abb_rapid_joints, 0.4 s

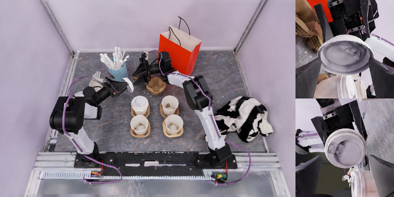R joints 27 146 107 36 -76 84, 404 105 158, -24 97 0, 5 2 -100, 85. L joints -1 100 26 77 45 -68, 359 155 156, 69 -72 4, -31 -25 92, 80. Camera -172 4 953, 49 3 -87, 1 -100 -3
T_ROB_R: MoveAbsJ [27.3,145.8,107.3,35.9,-75.6,84.1], vmax, fine, tool0;
T_ROB_R: g_MoveTo 84.8;
T_ROB_L: MoveAbsJ [-0.8,100.4,26.2,76.8,45.2,-68.3], vmax, fine, tool0;
T_ROB_L: g_MoveTo 80.0;

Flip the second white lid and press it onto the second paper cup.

T_ROB_R: MoveAbsJ [29.1,144.6,104.4,38.0,-73.3,84.6], vmax, fine, tool0;
T_ROB_R: g_MoveTo 85.8;
T_ROB_L: MoveAbsJ [-0.8,100.4,26.2,76.7,45.2,-68.2], vmax, fine, tool0;
T_ROB_L: g_MoveTo 82.5;
